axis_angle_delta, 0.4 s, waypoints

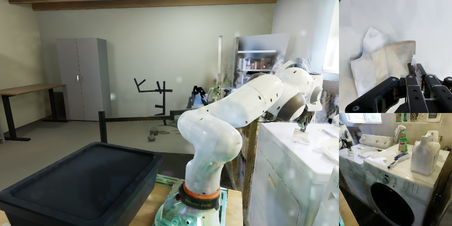R 726 -464 59, 29 -6 -95, 75 -61 27, 9. Camera -594 -82 457, 92 31 -26, 32 -95 0

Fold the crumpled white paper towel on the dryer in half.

position: 1.6 -2.0 0.2; rotation: -0.57 -0.64 -0.52 5.4; gripper: 0.0
